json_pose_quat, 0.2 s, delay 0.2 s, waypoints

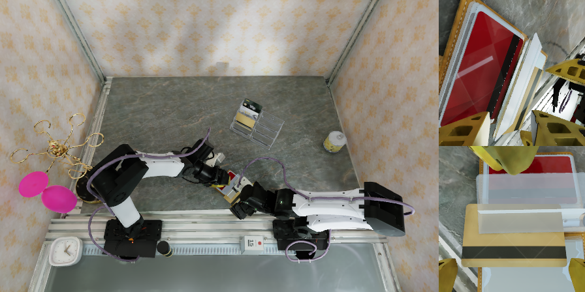R 112 -91 29, 40 41 -82, 72 -69 1, 84. L 162 -31 44, -17 -73 -66, -13 -65 75, 27. Camera -189 15 960, 49 -2 -87, -1 -100 2
{"right": {"position": [0.112, -0.091, 0.029], "rotation": [0.115, -0.875, -0.377, -0.280], "gripper": 0.084}, "left": {"position": [0.162, -0.031, 0.044], "rotation": [0.408, 0.907, -0.095, -0.049], "gripper": 0.027}}

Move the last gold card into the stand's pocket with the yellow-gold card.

{"right": {"position": [0.113, -0.091, 0.028], "rotation": [0.115, -0.874, -0.380, -0.281], "gripper": 0.078}, "left": {"position": [0.162, -0.038, 0.044], "rotation": [0.433, 0.886, -0.164, -0.022], "gripper": 0.028}}
